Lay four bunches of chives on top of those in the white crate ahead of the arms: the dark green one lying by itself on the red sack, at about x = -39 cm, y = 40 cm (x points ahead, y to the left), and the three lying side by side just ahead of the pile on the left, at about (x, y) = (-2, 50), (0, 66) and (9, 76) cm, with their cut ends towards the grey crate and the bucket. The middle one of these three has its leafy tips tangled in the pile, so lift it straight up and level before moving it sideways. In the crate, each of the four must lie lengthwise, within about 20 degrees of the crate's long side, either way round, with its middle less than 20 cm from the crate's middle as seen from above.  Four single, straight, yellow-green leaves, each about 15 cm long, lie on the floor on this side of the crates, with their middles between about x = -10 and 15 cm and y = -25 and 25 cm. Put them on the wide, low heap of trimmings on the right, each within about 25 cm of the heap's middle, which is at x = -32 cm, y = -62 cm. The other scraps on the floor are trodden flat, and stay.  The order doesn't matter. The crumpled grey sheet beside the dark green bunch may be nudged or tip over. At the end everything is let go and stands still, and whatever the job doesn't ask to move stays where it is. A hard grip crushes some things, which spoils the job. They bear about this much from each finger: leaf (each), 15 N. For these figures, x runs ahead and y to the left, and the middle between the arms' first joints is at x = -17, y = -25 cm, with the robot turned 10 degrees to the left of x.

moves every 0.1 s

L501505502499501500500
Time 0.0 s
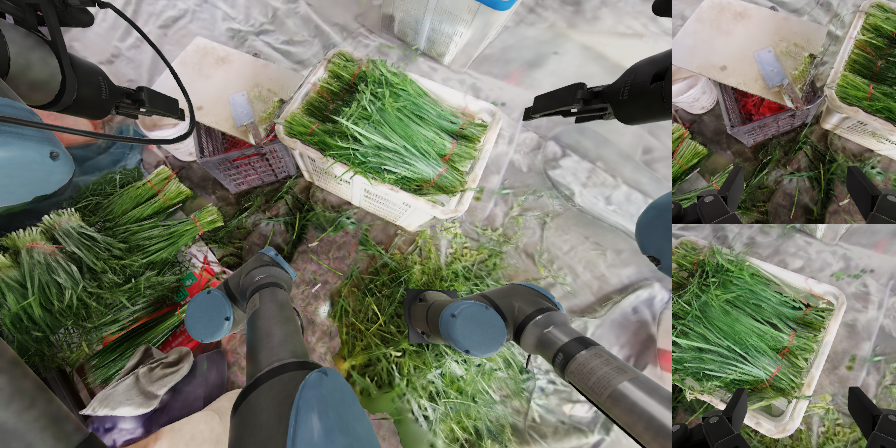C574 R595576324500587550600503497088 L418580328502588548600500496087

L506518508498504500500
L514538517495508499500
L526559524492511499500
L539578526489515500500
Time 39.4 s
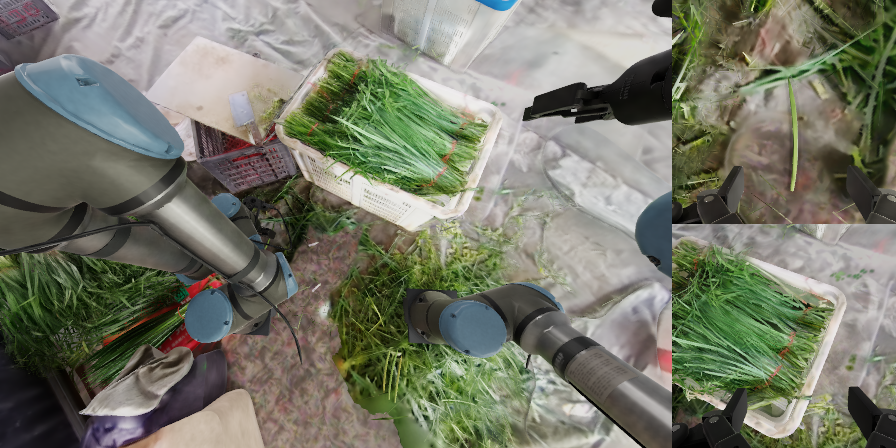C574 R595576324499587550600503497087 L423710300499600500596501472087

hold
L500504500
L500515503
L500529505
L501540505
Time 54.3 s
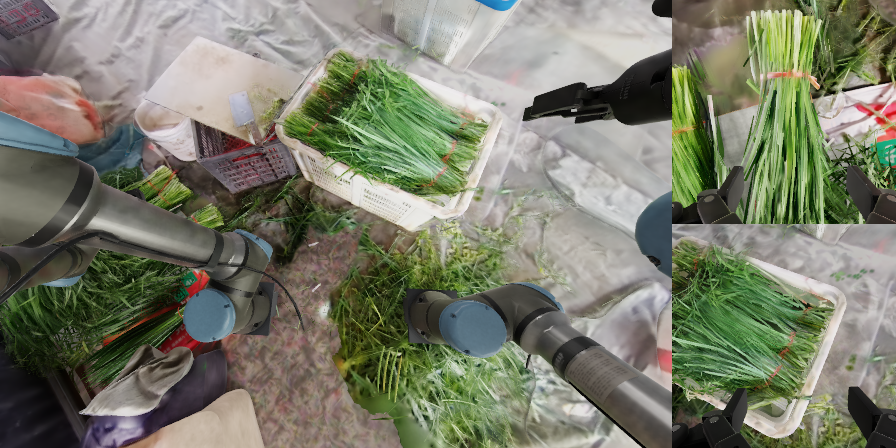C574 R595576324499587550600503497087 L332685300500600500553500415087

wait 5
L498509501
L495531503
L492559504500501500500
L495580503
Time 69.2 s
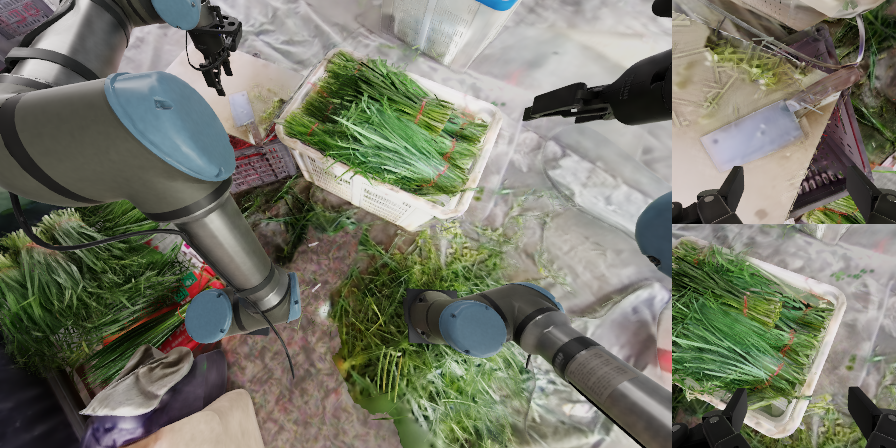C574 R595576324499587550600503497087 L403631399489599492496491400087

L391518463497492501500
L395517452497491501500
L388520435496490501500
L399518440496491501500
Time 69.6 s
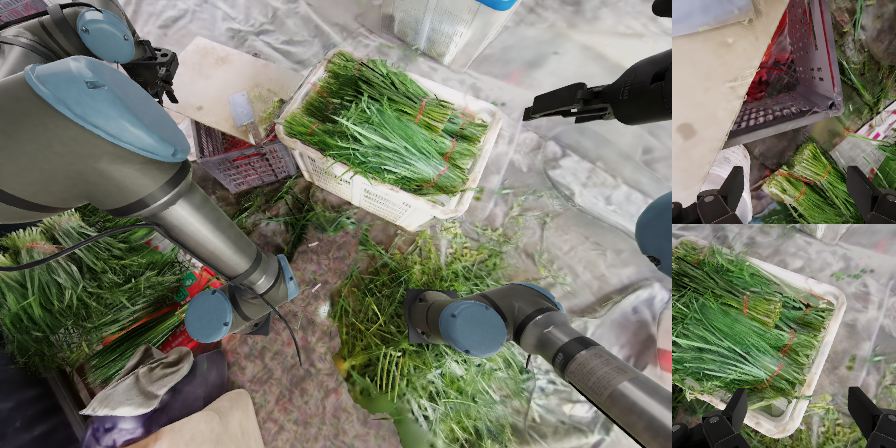C574 R595576324499587550600503497087 L361638379490598485509486401087

L409518431496492501500
L407520414495491500500
L417518421495491500500
L428517415496491499500
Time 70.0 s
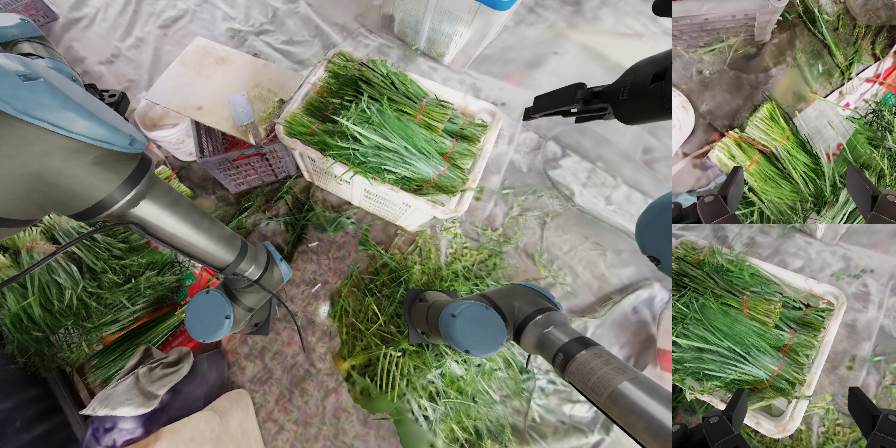C574 R595576324499587550600503497087 L331644352491597479519481404087

L431519400496490499500
L439517409496491499500
L452516408496492498500
L458517396495491497500
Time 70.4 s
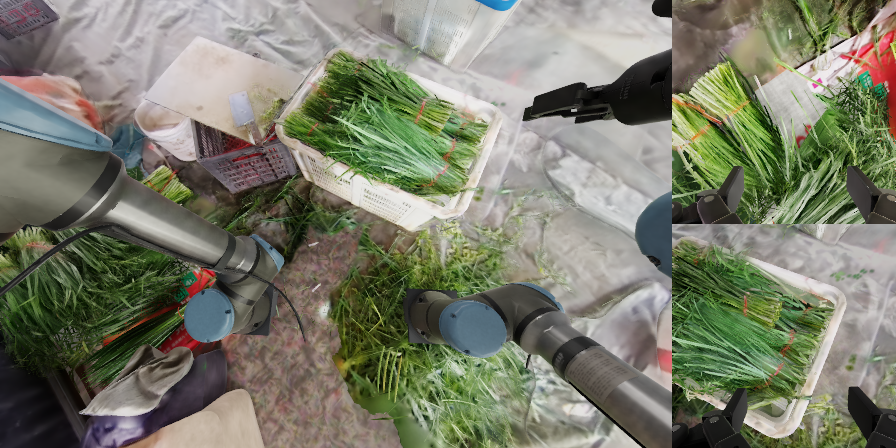C574 R595576324499587550600503497087 L311651318496596474529476407087

L463516406496491497500
L475515409496491497500
L482516400497491497500
L484521364496488495500
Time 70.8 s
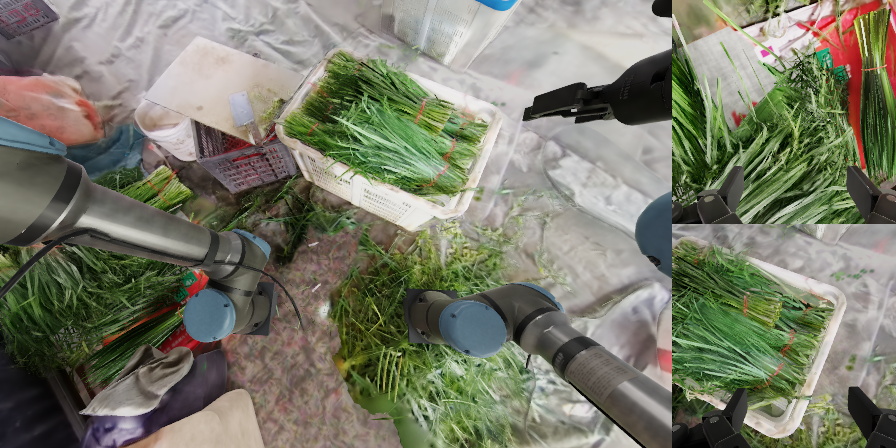C574 R595576324499587550600503497087 L301657279504595469539470413087

L497519374496489495500
L508518385497489495500
L516517395497490495500
L522515407498491495500
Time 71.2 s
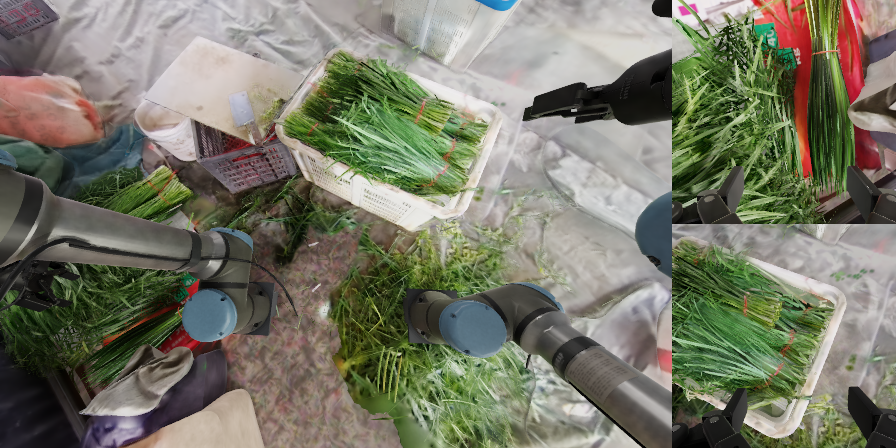C574 R595576324499587550600503497087 L305664238514593467548464420087

L525513420498492495500
L526511433499493496500
L525509445499494497500
L522507458500495498500
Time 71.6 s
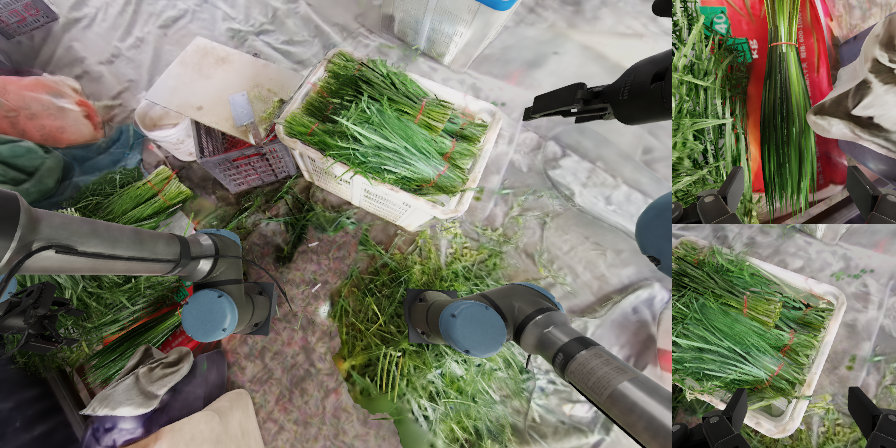C574 R595576324499587550600503497087 L314667214522592467553460425087

L517505470500496498500
L511503482
L505502493
L502501498
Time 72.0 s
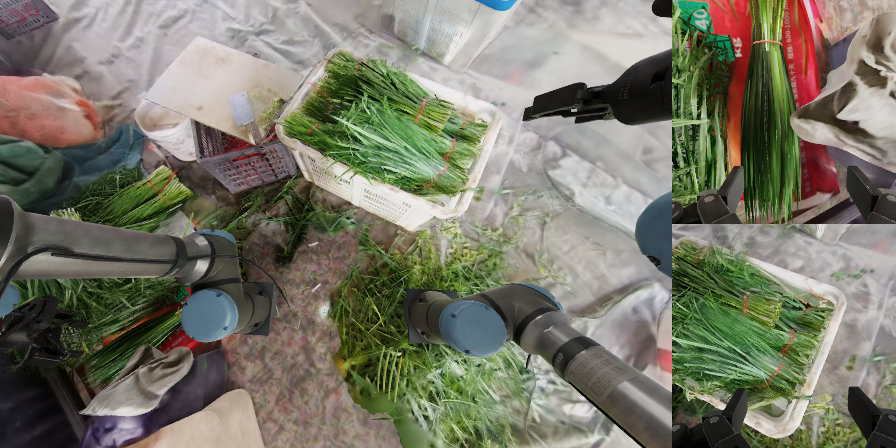C574 R595576324499587550600503497087 L318668208524592468554460426087

hold
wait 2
L499516500
L497551499
L499582500
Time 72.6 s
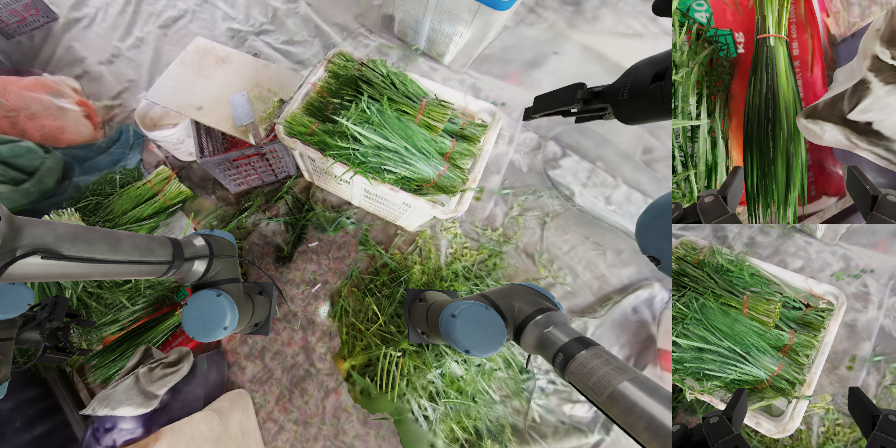C574 R595576324499587550600503497087 L317679208523592468555460426087

L503577501
L504541501
L502512501
hold
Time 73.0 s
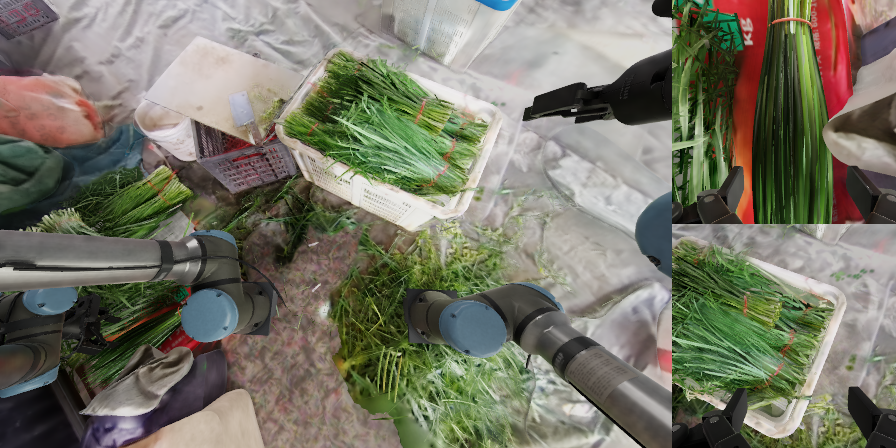C574 R595576324499587550600503497087 L318693208524592468554460426087

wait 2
L511503504501499501500
L530509511503497502500
L538510514504496503500
L524506509503497502500
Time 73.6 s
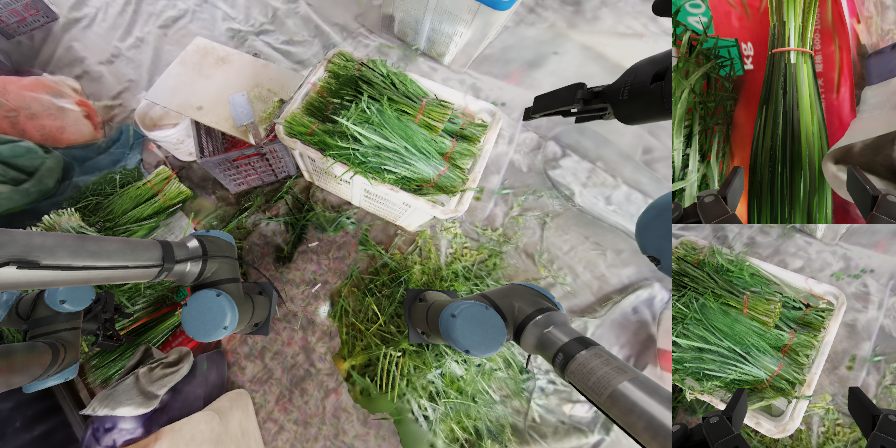C574 R595576324499587550600503497087 L327696212523593471558463427087

L507501503
hold
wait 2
L500511495
L502533486500501500500
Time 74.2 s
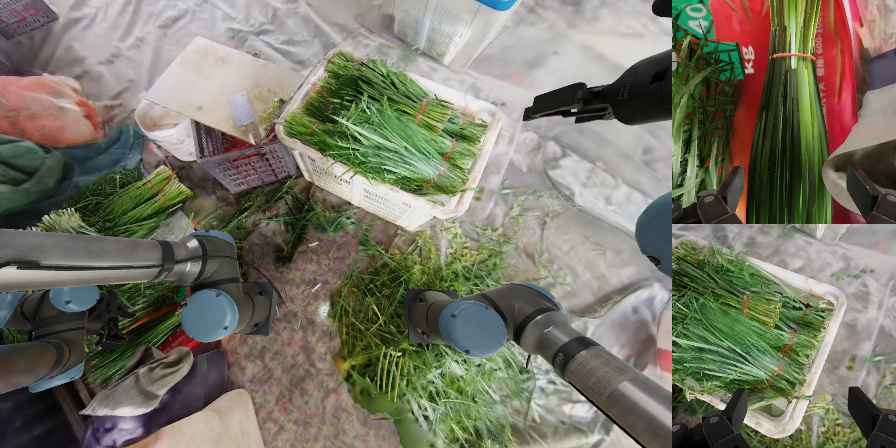C574 R595576324499587550600503497087 L328698211522593472558464427087

L504543483
L504529489
L502509497
hold
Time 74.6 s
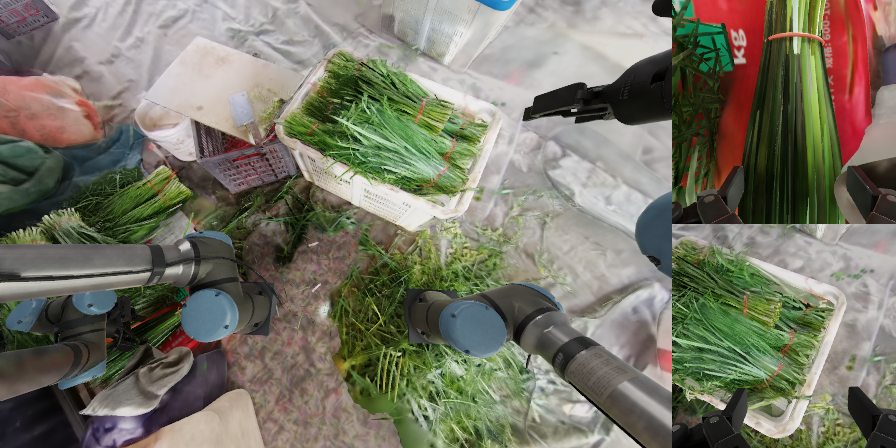C574 R595576324499587550600503497087 L329707208522593472558464427087

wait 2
L500501499
hold
L501503499
L501503499
L501503499
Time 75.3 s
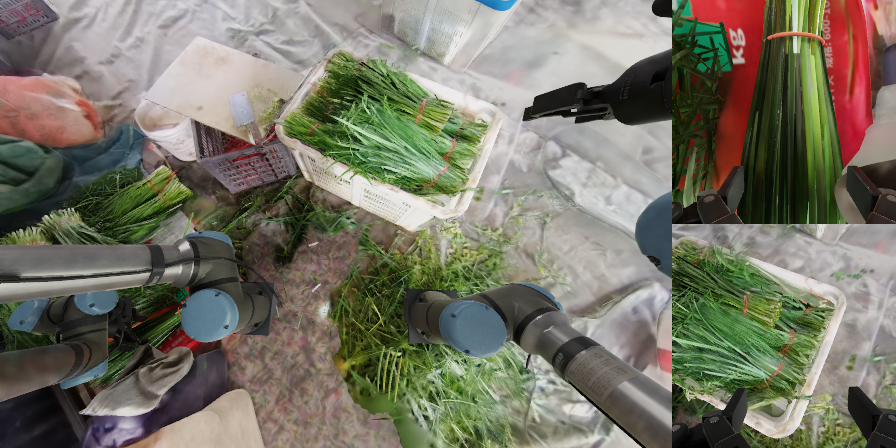C574 R595576324499587550600503497087 L329708207522593472558464426087

L500502499
L500502499
L501503499
L501503499
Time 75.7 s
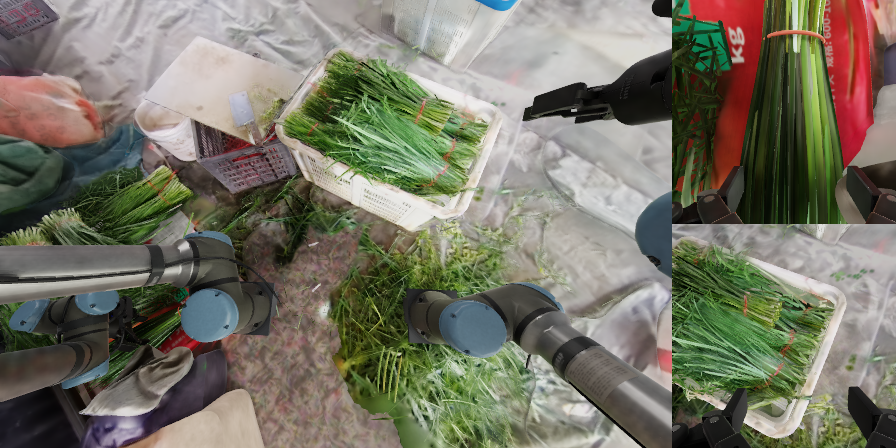C574 R595576324499587550600503497087 L329709207522593472558464426087

L501503499
L500502499
L501503499
L501503499
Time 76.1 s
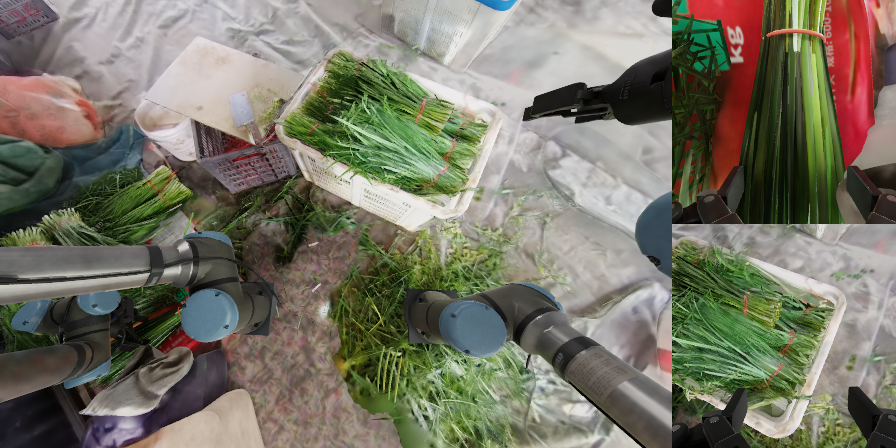C574 R595576324499587550600503497087 L329710207522593472558464426087

L501503499
L500502499
L501503499
L501503499
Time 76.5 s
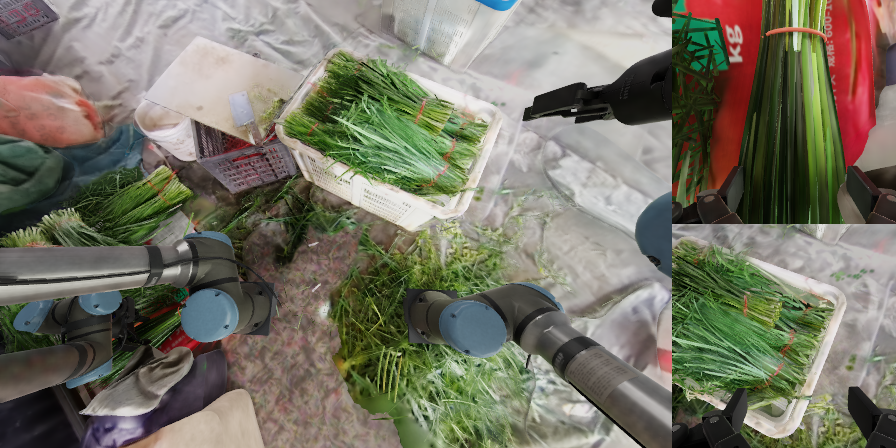C574 R595576324499587550600503497087 L330710206522593472558464426087

L501503499
L500503499
L500502500
L500502500
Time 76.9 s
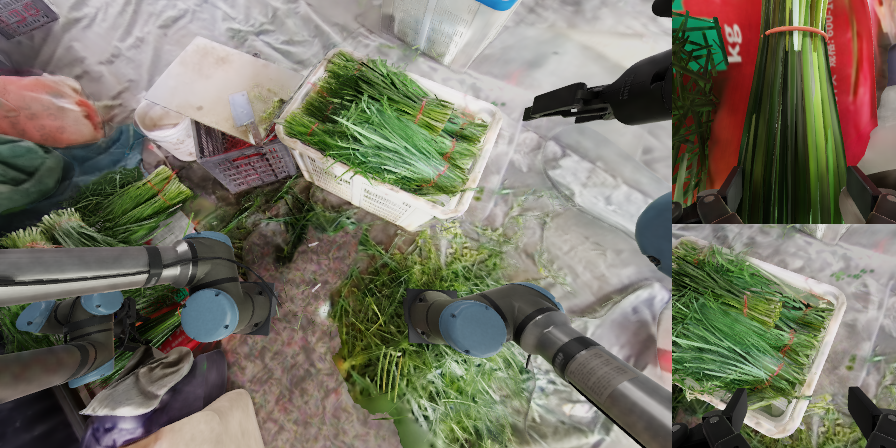C574 R595576324499587550600503497087 L330711206522593472557464426087

L500502499
L500503499
L501503499
L501503499
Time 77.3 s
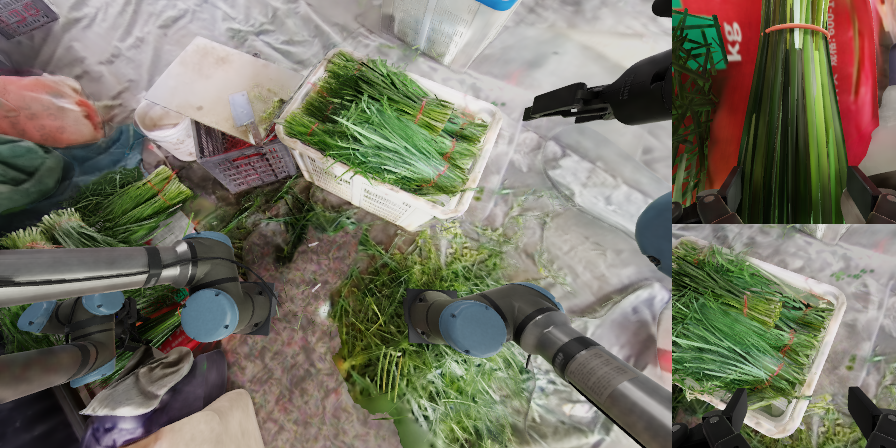C574 R595576324499587550600503497087 L330712206522593472558464426087

L501503499
L501503499
L501503499
L501503499
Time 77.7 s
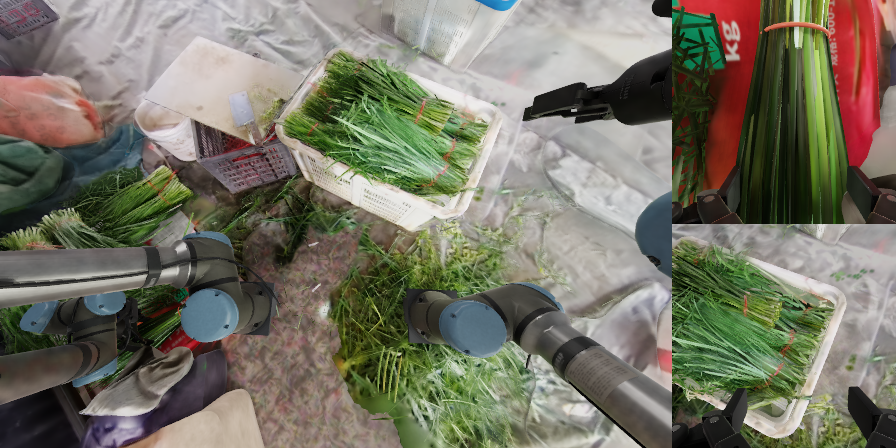C574 R595576324499587550600503497087 L330713206522593472558464426087

L500502499
L500502499
L501503499
L501503499
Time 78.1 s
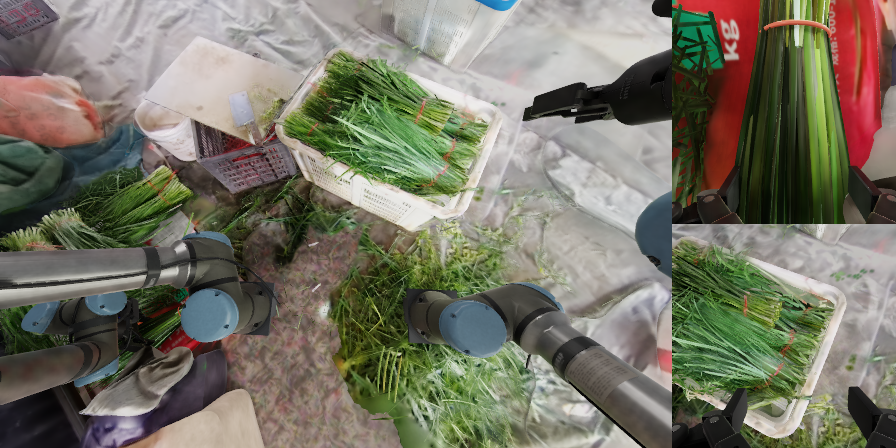C574 R595576324499587550600503497087 L330714206522593472558464426087

L501503499
L500502499
L501503499
L501503499
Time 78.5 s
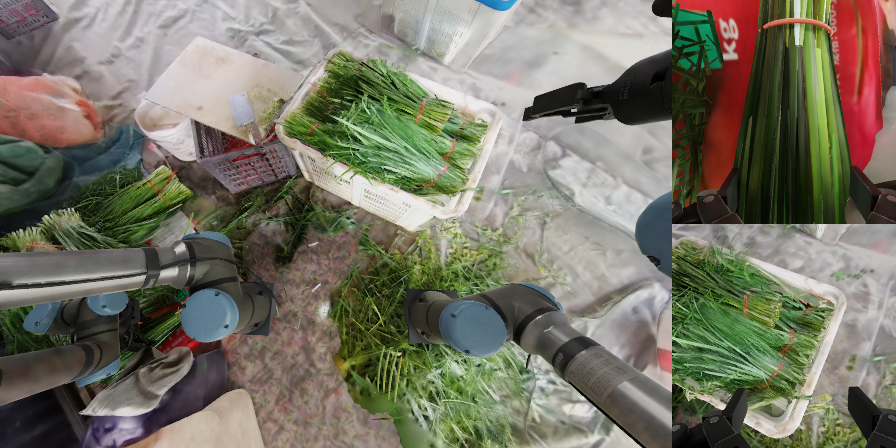C574 R595576324499587550600503497087 L331714205522593472558464426087

L501503499
L501503499
L501502499
L501503499
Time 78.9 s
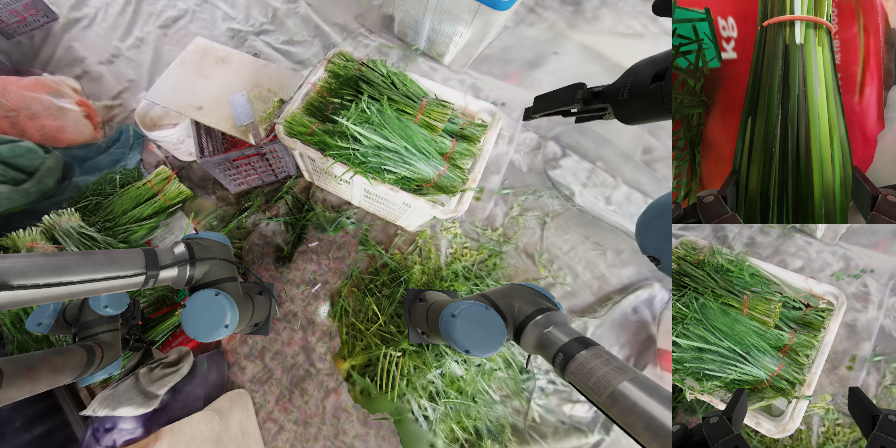C574 R595576324499587550600503497087 L331715205522593472558464426087

L501503499
L501504499
L501503499
L501502500
